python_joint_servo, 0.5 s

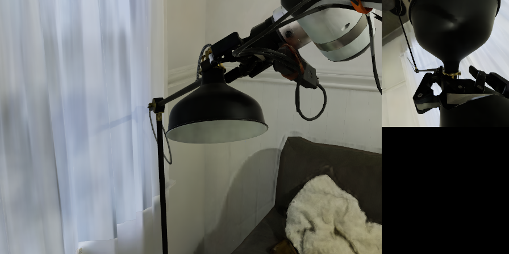R joints -59 -3 23 -94 45 134 -28, 633 -327 650, 84 2 -55, 23 90 38, 83. Camera 254 562 801, 42 -87 -26, -90 -44 0
arm.servo_j([-1.031, -0.059, 0.410, -1.643, 0.789, 2.342, -0.482])
arm.gripper.move(0.083)

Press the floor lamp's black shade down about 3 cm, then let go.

arm.servo_j([-1.026, -0.038, 0.409, -1.657, 0.801, 2.339, -0.541])
arm.gripper.move(0.088)
